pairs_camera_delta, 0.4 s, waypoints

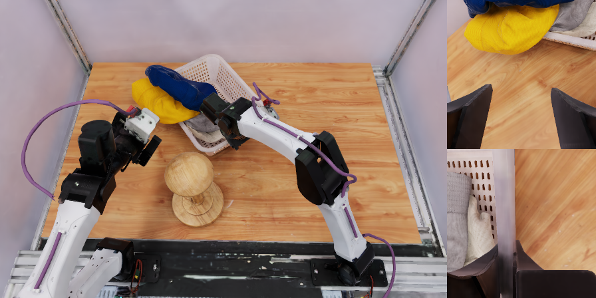R 44 -35 1032, 28 0 96, 53 83 -16, 12. L -212 -39 852, 34 -56 76, 80 60 9, 66. Camera 951, -2 -51 -86

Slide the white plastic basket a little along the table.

R: position x=+1 y=-1 z=-4 rotation rx=+0.0 ry=-0.4 rz=+0.3 grip=-12 | L: position x=+0 y=+0 z=+0 grip=-1
